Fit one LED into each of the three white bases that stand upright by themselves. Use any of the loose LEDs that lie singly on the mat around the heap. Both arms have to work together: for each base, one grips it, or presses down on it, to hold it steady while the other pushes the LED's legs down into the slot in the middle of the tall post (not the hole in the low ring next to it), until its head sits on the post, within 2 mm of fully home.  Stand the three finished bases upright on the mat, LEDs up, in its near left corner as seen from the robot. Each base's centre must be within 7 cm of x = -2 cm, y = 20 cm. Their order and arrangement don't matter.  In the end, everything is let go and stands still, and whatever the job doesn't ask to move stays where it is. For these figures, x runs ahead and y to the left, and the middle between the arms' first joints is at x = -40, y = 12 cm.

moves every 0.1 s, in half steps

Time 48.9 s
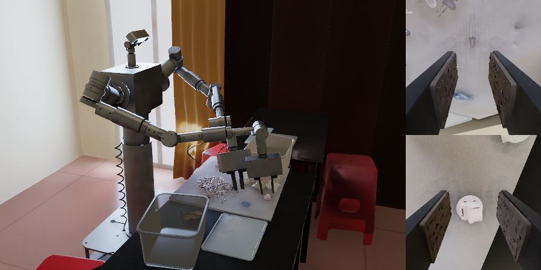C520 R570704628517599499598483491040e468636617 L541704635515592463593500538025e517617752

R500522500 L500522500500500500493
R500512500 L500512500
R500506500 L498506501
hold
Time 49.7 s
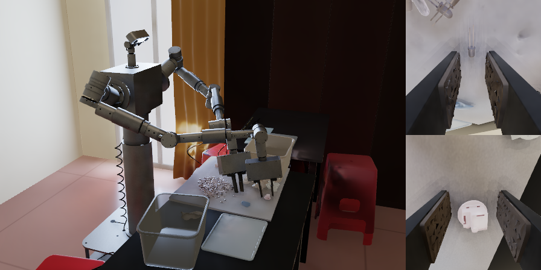C520 R570707628517599498598483491040e468637618 L541707636515592464593500538020e516619751

hold
hold
hold
hold
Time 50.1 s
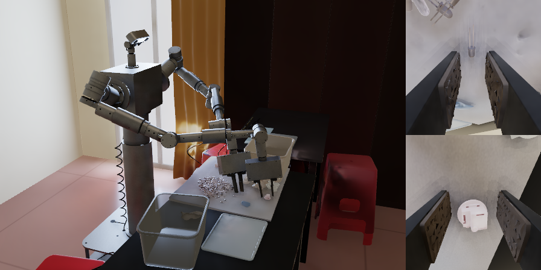C520 R570707628517599498598483490040e468637618 L541707636515592464593500538020e516619751

L499500498
L499500498
L497502499
L497506499
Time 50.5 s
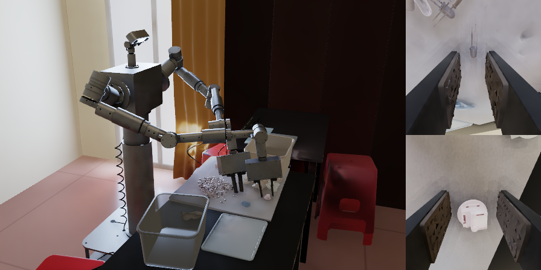C520 R570707628517599498598483490040e468637618 L540708635515592463593500538020e515619751

L499508498
L500506500
R500500500500500500495 L500502500500500500495
R500500500500500500495 L500502500500500500495
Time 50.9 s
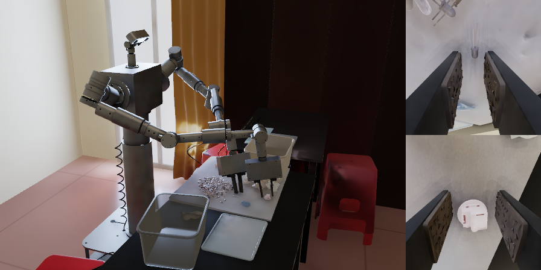C520 R570707628517599498598483490037e468637618 L540708635515592463593500538017e515619751

R500500500500500500490 L500502500501500502492
R500500500500500500490 L500502500501500502492
R500500500500500500490 L500502500500500500495
R500500500500500500490 L498502501500500500495
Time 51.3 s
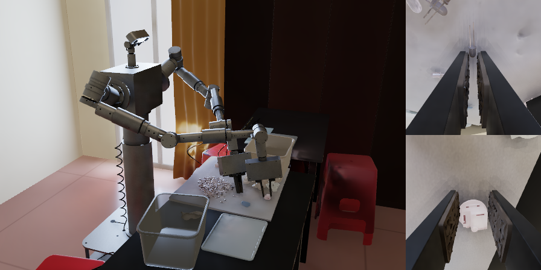C520 R570707628517599498598483490023e468637618 L541708635515592463593500538004e515619751

R500500500500500500490 L498502501500500500495
R500500500500500500490 L501502502
R500500500500500500495
R500500500500500500495 Le498492494
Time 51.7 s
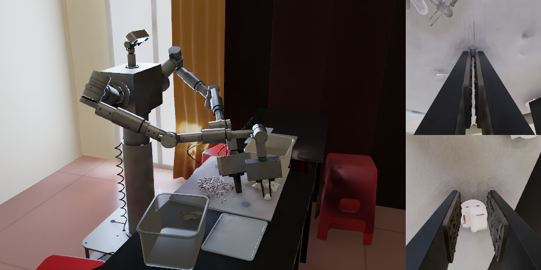C520 R570707628517599498598483490021e468637618 L541708635515592463593500537002e515619751

R500500500500500500495 Le495492493
R500500500500500500505 L500500500500500500505
hold
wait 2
L500500500500500500514
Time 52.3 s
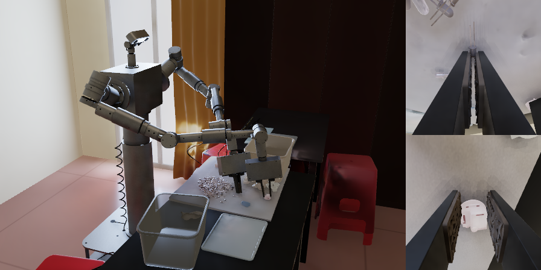C520 R570707628517599498598483490021e468637618 L540708635514592463593501537006e515619751

L500500500500500500513
hold
hold
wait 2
L499496503
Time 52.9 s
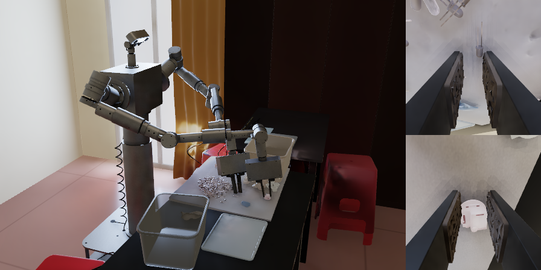C520 R570707628517599498598483490021e468637618 L539708635514592463593501537015e515619751

L498494505
L500496504
hold
hold
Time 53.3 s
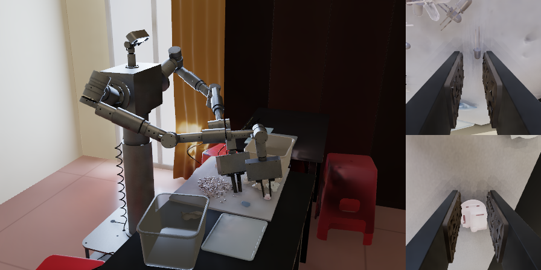C520 R570707628517599498598483490021e468637618 L539708636514592463593501537015e516618752

hold
L501502497
L503502497
L502502499
hold
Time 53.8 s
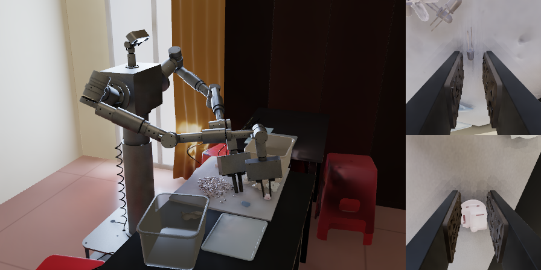C520 R570707628517599498598483490021e468637618 L540708636514592464593500538015e516618751

L500504500
L500504500
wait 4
L499500498500500500495
L500500500500500500495
L498502501500500500494
L500502500500500500495
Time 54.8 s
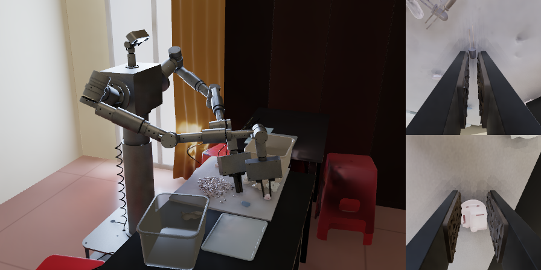C520 R570707628517599498598483490021e468637618 L541708636515592463593500538005e516618751

L500500500500500500495
L500500500
hold
hold
hold
L500500500500500500505
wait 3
R500494500 L500490500
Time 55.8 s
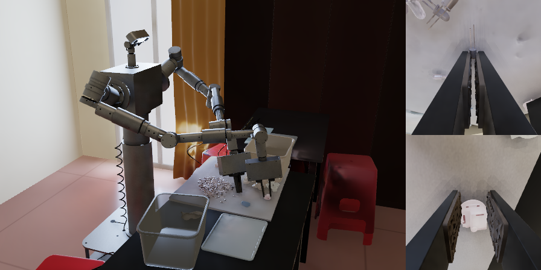C520 R570707628517599498598483490021e468637618 L540708636515592463593500538002e516618752

R500486500 L500480500
R498470501 L501458502
R501458502 L503442503
R491454510506514500500 L492432524499494503500
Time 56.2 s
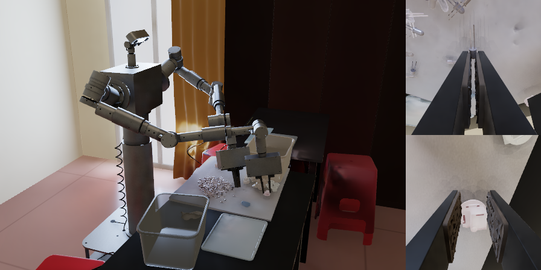C520 R569701629516599499598484488021e468637618 L538700637514592464592502538002e521615755

R479452518513526500500 L479430546496486506500
R469462526522544501500 L480446550486456525500
R461474534529560504500 L483464547479430540500
R458482537533564507500 L486476544477422547500
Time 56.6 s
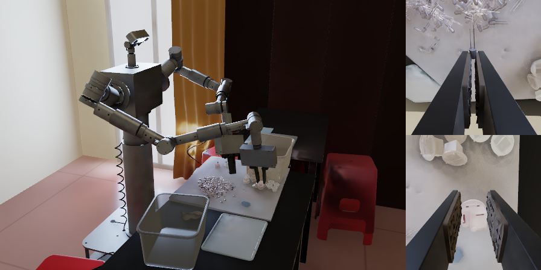C520 R564694633517598507589488456021e465641617 L534689645510590459574521564002e532614767

R460486536535566508500 L483480540478424551500
R461490534535570513500e473536529 L484484538482424554500
R463492533536568516500e474532533 L485486535482424556500e502570568
R464494535535568519500 L487488533483426558500e492578565
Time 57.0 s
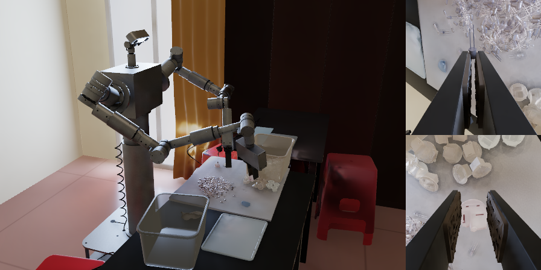C520 R556690641516595526549515414021e458649623 L529685653501585448504552585002e536626783

R462496531534568524500 L485492533486426561500
R465494532535566525500 L485490533490428564500
R467496532534564528500 L486490531490430566500
R467496532533564532500 L486492531493430567500
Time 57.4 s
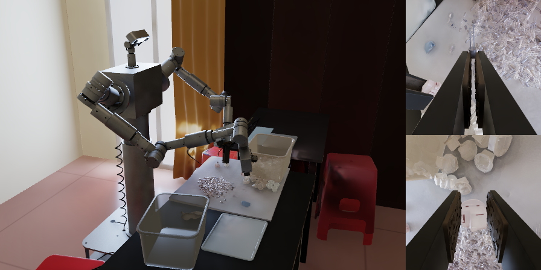C520 R549689648514589542496543410021e454654630 L526682660492579439436543563002e532640795

R467496532534564534500 L486492531495432568500
R467496532533562537500 L483492530498436569500e449570536
R466498534534560539500e479514529 L485492529499436571500e441570530
R468498533532558541500e480512527 L483492528500436575500
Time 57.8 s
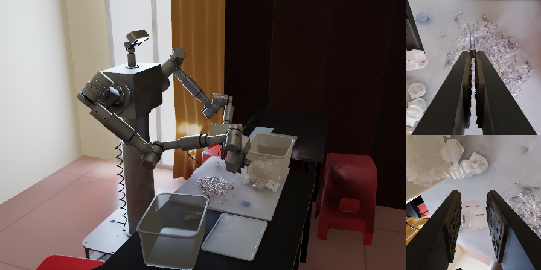C520 R543688653514582555450554432021e450656636 L524680665486573433404505526002e523652802

R468498533531556544500 L483492528503438576500
R466498536530554546500 L484492527506442574500
R465498537531552548500 L485492529507442576500
R463500539530550551500 L485490529510442578500
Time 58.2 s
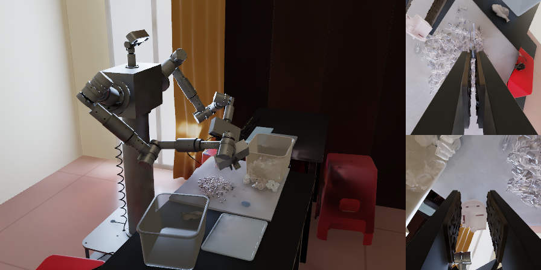C520 R535687661512571569409536479021e446658646 L520677672478564426421444475003e510664807

R462500542528550553500 L483490530511444577500
R460500547525548555500e470512535 L483490528512446579500e426540496
R456502548522544554500e463516533 L484492527514450578500e424536490
R446508561512532538500 L483490530517450579500
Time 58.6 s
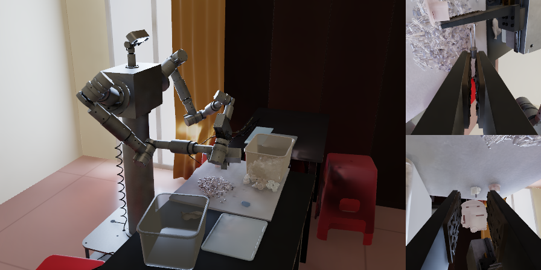C520 R527688669511564576401500514021e441659653 L516675677473558423472419449003e497671807

R466506540504512516500e463516527 L490494519510472545500e462514495
R488502515e483516489 L496498506502494510500e487504499
R473506529501508508500 L492494514509478535500
R473504529501508508500e466514513 L494496513509478535500e474508499
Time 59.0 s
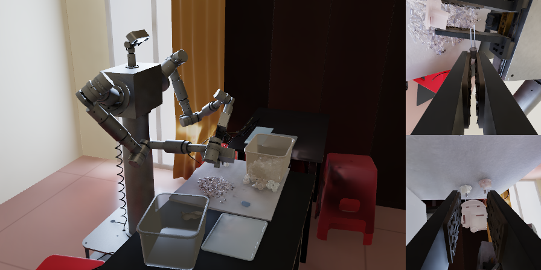C520 R520689678510563577403490521021e433662658 L514674681470554422511420440003e490673806

R490502512e484514485 L499500503501494508500e490504502
R475508531 L492496514513476534500
R473508531e466514506 L493496515513478534500e477506496
R489506511e483514483 L498500505502496506500e491502499
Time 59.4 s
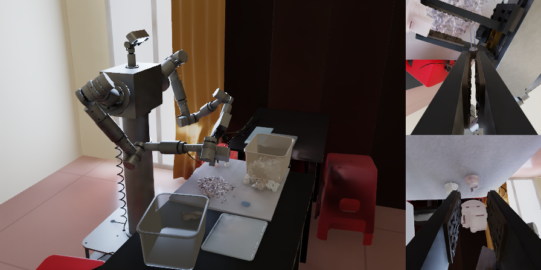C520 R516690683510563577403489521021e427665659 L512673683470554421531427439003e486674805

R475508531 L493496515512476532500
R474506533e467514504 L492496514513476534500e475506495
R470508541e461516499 L486494520513472542500
R462512546 L481490535524456566500
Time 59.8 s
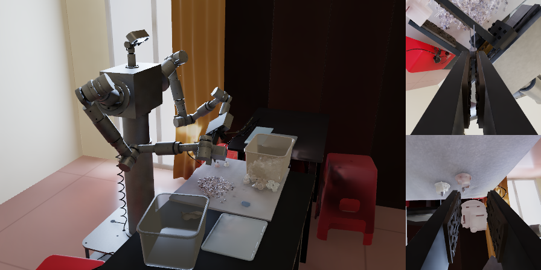C520 R511691690511563577403490522021e420668658 L511672687471554421564450442003e479676804

R461512549 L471490543528450575500
R470510539e463512497 L469492543527450573500
R480506527e472518476 L467516521519466551500
R488506513 L469540497510480526500
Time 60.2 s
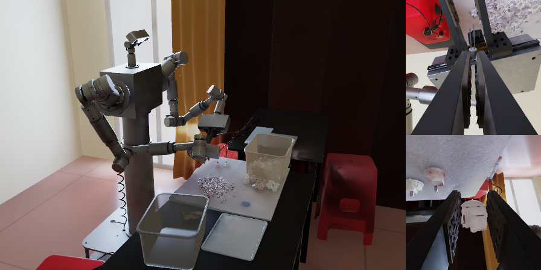C520 R505693698510563577403490522021e412670659 L504673693471554421592494461003e467677802

R495502504 L479542491505490513500
Re496512467 L490532491e512504538
Re498516454 L499518498e536506551
L503512507
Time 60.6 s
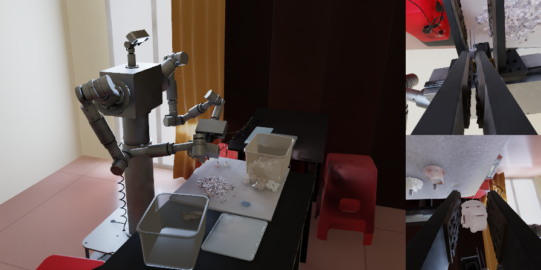C520 R505692698511563577403490522021e411672654 L502678691471554421593498464003e466678807

L504508505
Re499510468 L501504502e528500530
Re499512462 Le528500530
R499504498 L503504503
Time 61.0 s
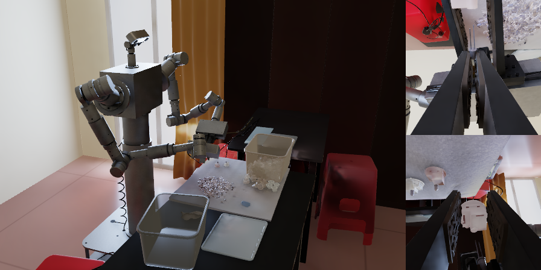C520 R505692698511563577403490522021e411673651 L502679692471554421593498464003e469678812

hold
hold
hold
hold
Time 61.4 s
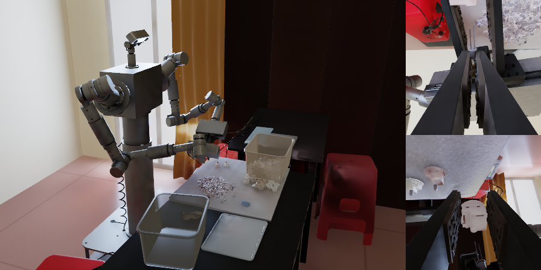C520 R505692698511563577403490522021e411674650 L502679692471554421593498464003e469678811

hold
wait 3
L499502496
L498504494
L499504498e515498518
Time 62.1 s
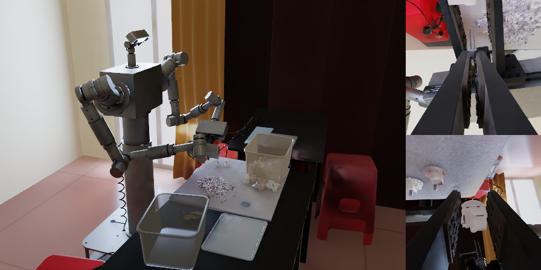C520 R505692698511563577403490522021e411674650 L502679691471554421593498464003e469678812

L501506504e521498527
L500504504
hold
hold
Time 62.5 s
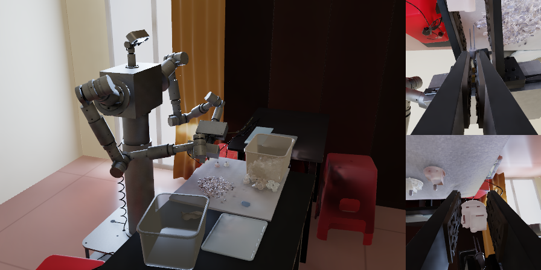C520 R505692698511563577403490522021e411674650 L502680692471554421593498464003e472678814

hold
L503502501
L503504503
L501504504
L501504502
L501504504e513498517
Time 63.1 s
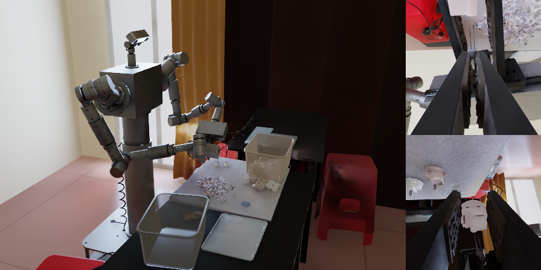C520 R505692698511563577403490522021e411674650 L503681692471554421593498464003e472678815

L503506507e512498521
L503508509
L503508507
L502506506
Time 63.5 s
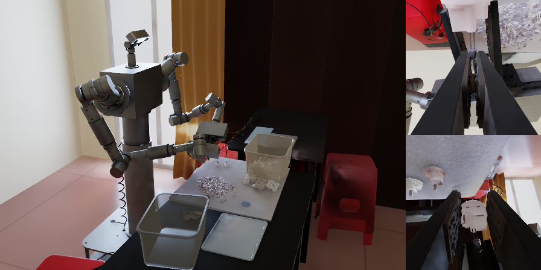C520 R505692698511563577403490522021e411674650 L503682694471554421593498464003e473677818

L501504504
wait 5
L501502502
L501504504
L502506506
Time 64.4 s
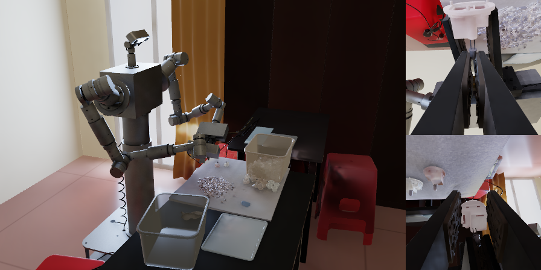C520 R505692698511563577403490522021e411674650 L503683694471554421593498464003e473677819

L503508507
L503508509
L503508509
L503508509
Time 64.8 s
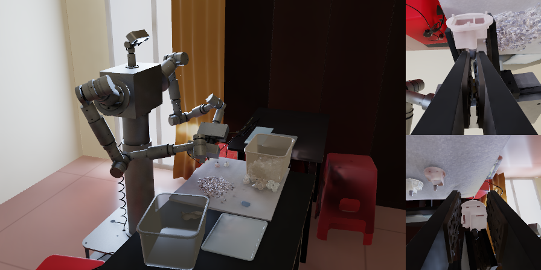C520 R505692698511563577403490522021e411674650 L504684696471553421593498464003e472677820

L502506506
L501504502
hold
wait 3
L501500502500500500514
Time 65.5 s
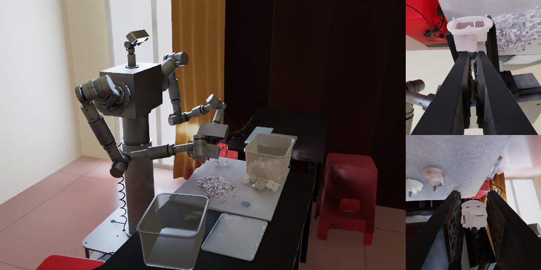C520 R505693698511563577403490522021e411674650 L504684696470553421593498464003e472677821

L501500502500500500514
L500500500500500500506
hold
hold
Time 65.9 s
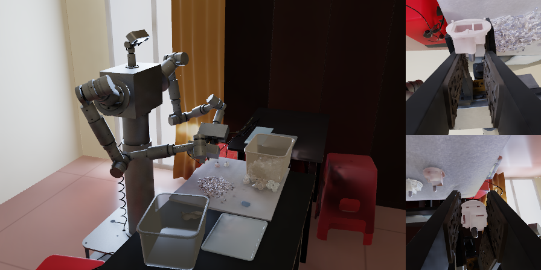C520 R505693698511563577403490522021e411674649 L504685697471553421593498464017e472677821

hold
L499498498
hold
L500490500
Re501508468 L501484504
Re501508461 L505470513
L508458522
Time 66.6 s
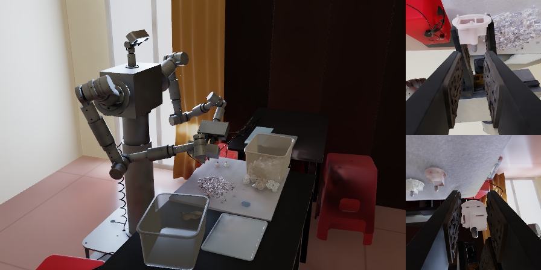C520 R505693698511563577403490522021e412674646 L505681699471554421593498464017e473677822

R500502506495500504500 L516456543
R503502514488500507500 L522460560
R508502522470498511500e553492472 L528472571
R511504530457498516500e583482471 L531482578
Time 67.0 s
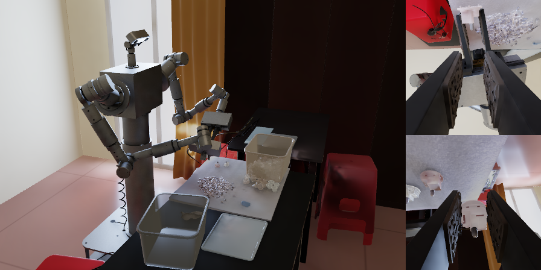C520 R505693701507572569404486524021e416674645 L509673709470553421593498464017e476676826

R514508531439496520500 L525492567e495498527
R515514535424498526500 L520494554e492498520
R516530532425498522500 L513496536
R516548526428498518500 L508498522
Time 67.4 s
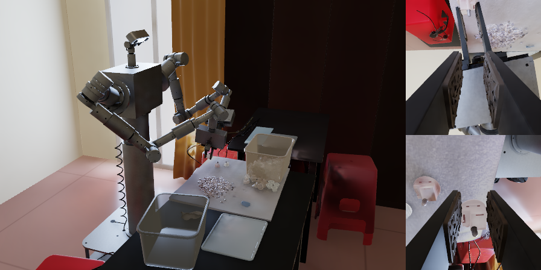C520 R507699709488597520406482531021e442661651 L514672722471554421593498464017e476676832

R513546512460500508500 L505500509
R511538500489500500500 L501498502
R507532491
R507520491
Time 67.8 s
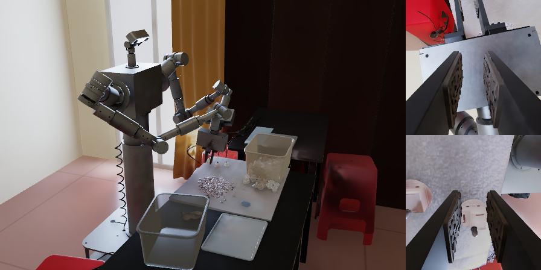C520 R508705711485599509407483531021e447656655 L514672723471554421593498464017e476676832

R507512491
R507510491e509502478
R507508491e511500477
R507506489
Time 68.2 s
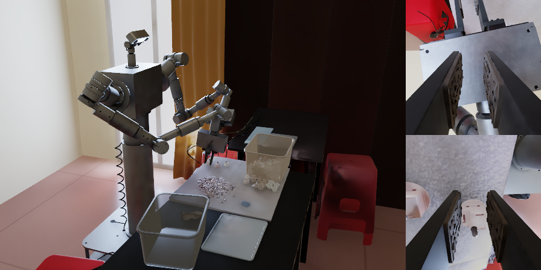C520 R507706711485598509407483531021e447656654 L514672723471554421593498464017e476676832

R507504491
R507506491
R507506491
R504504494
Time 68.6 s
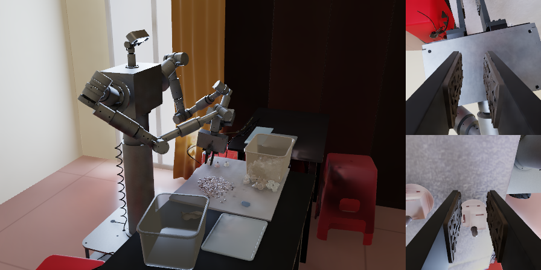C520 R508706710486599509407483532021e448656653 L514672723471554421593498464017e476676832

R503502497
hold
hold
hold
hold
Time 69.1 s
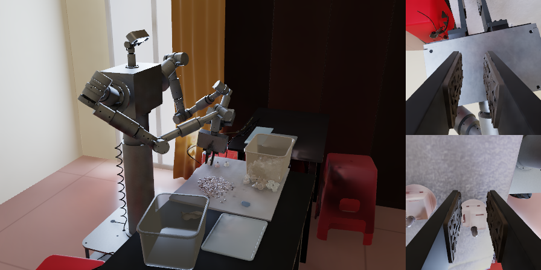C520 R508706710486599509407484532021e448656653 L514672723471554421593498464017e476676832

R500500500500500500514
R500500500500500500512
hold
hold
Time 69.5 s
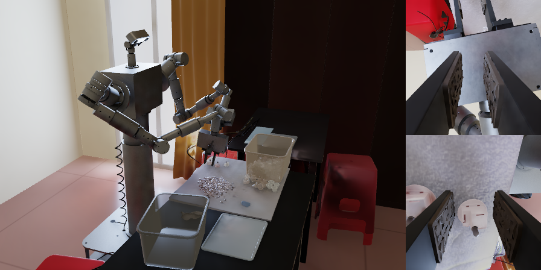C520 R508706710486599509407484532033e448656653 L514672723471554421593498464017e476676832

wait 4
R500490500
R500482500
R500460500
R499442498
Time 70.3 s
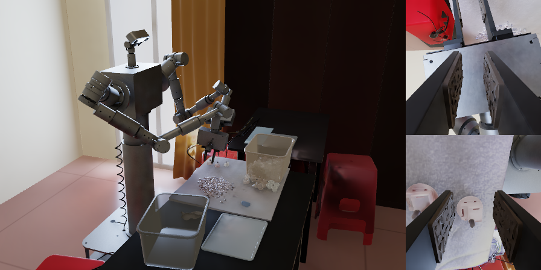C520 R508701709485599508407483533033e449655652 L514672723471554421593498464017e476676832

R492426478
R483420455
R477436432
R471454417
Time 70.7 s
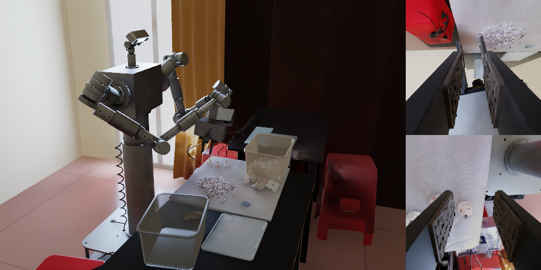C520 R504686699486599508407484532033e450655648 L514672723471554421593498464017e476676832

R473470422
R478480436
R485488459
R490494474
